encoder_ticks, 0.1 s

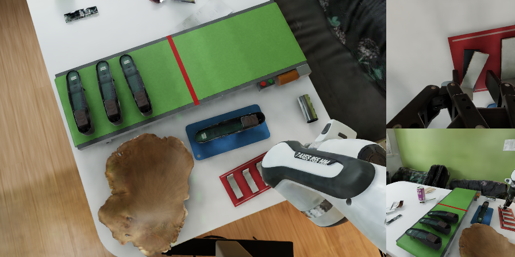R joints -36 22 23 -150 22 182 -56, 439 -113 27, 19 5 -98, -31 95 0, 40. Camera 298 178 854, 24 0 -97, 5 -100 1
1635,2303,2306,338,2293,4121,1410,40

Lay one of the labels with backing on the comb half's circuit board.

1623,2324,2318,345,2294,4132,1405,40
